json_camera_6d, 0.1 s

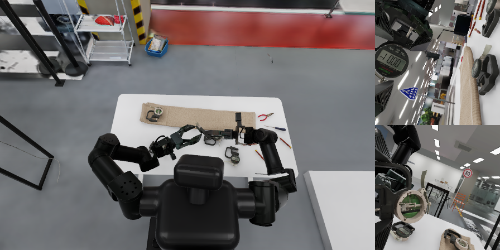R 86 44 1230, -99 -7 11, 10 12 99, 85. L 64 28 1258, 86 -42 27, -50 -62 61, 68. Camera 1304, 1 -50 -86
{"right": {"position": [0.086, 0.044, 1.230], "rotation": [0.079, -0.990, 0.116, 0.098, 0.124, 0.987], "gripper": 0.085}, "left": {"position": [0.064, 0.028, 1.258], "rotation": [0.092, 0.664, 0.742, -0.495, -0.616, 0.612], "gripper": 0.068}}

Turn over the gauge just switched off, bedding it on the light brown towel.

{"right": {"position": [0.097, 0.040, 1.239], "rotation": [0.082, -0.993, 0.089, 0.174, 0.102, 0.979], "gripper": 0.044}, "left": {"position": [0.042, 0.045, 1.258], "rotation": [0.104, 0.693, 0.713, -0.507, -0.580, 0.637], "gripper": 0.068}}
